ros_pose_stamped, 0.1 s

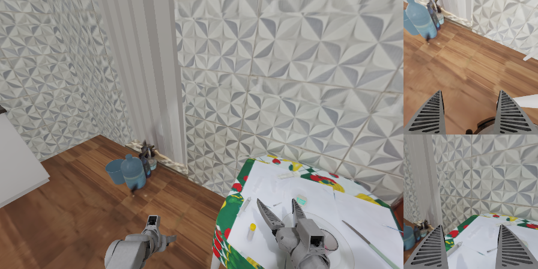R 420 -248 157, 98 0 -17, 0 -100 0, 119. L 442 218 -152, 51 -2 -86, -1 -100 2, 119. Base. Camera 47 23 692, 84 1 -54, 0 -100 0
right_pose: {position: {x: 0.4195, y: -0.2482, z: 0.1572}, orientation: {x: -0.766, y: 0.000, z: -0.643, w: 0.002}}
right_gripper: {position: 0.1188}
left_pose: {position: {x: 0.4418, y: 0.2178, z: -0.1518}, orientation: {x: 0.965, y: -0.002, z: 0.262, w: 0.011}}
left_gripper: {position: 0.1189}
base: {forward: 0.0000, left: 0.0000, turn_left: 0.000}

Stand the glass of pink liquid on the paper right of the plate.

right_pose: {position: {x: 0.4195, y: -0.2483, z: 0.1571}, orientation: {x: -0.766, y: -0.001, z: -0.643, w: 0.001}}
base: {forward: 0.0101, left: -0.0011, turn_left: 0.017}
